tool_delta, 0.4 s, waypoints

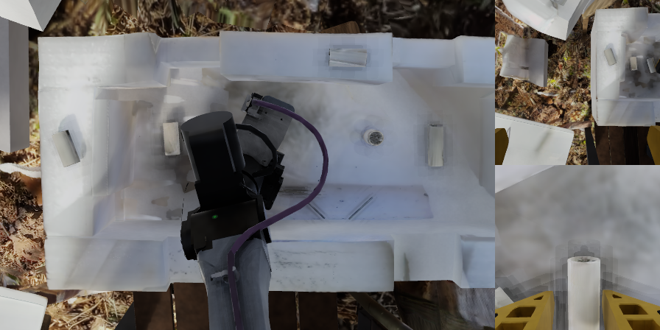R -21 851 -61, 13 94 31, 92 0 -39, 28. L -313 480 -167, -2 88 48, 100 1 1, 93. Camera 869, -3 99 -10, 100 3 0

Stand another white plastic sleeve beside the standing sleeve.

R502504502499500502484 L500500500
